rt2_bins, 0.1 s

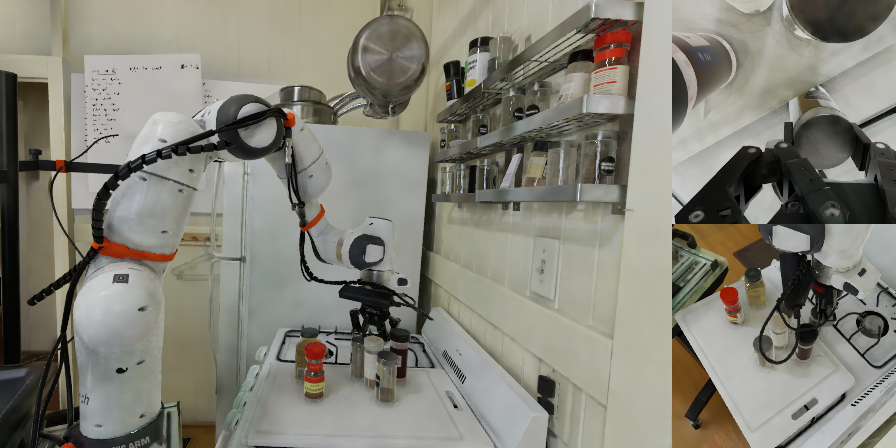R 557 137 77, 0 0 -100, -56 83 -1, 45. Camera 75 -609 467, 43 90 -7, 90 -42 5

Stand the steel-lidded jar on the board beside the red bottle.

0 128 128 142 128 128 128 240
